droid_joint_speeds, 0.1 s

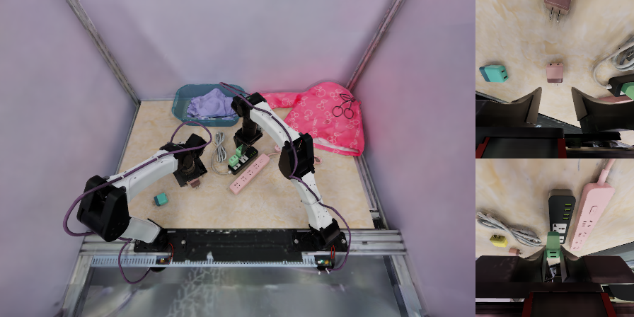R joints 33 141 139 -88 -3 79, 369 -13 92, -4 6 -100, -73 -69 -1, 27. L joints -29 86 57 -51 -17 -61, 242 190 68, 27 17 -95, 53 -84 0, 65. Camera -107 -21 856, 49 3 -87, 0 -100 -3

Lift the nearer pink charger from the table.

[-0.02, 0.02, 0.04, -0.03, -0.02, -0.03, 0.87, 0.00, 0.00, 0.01, -0.02, 0.00, 0.00, 0.24]
